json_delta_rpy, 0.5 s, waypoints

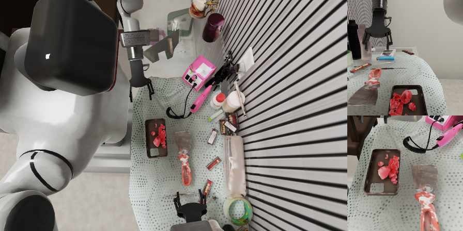R 257 -262 89, -7 59 -81, 99 13 1, 65. L 81 75 62, 13 -93 -35, -99 -13 -2, 64. Camera 205 -138 759, 0 21 -98, 100 1 0

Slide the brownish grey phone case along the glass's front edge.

{"right": {"position": {"x": 0.7, "y": -2.8, "z": 1.3}, "rotation": {"roll": -0.1, "pitch": 0.0, "yaw": -0.1}}, "left": {"position": {"x": 0.6, "y": 4.9, "z": 1.0}, "rotation": {"roll": 0.1, "pitch": 0.2, "yaw": 0.1}, "grip": 1.00}}
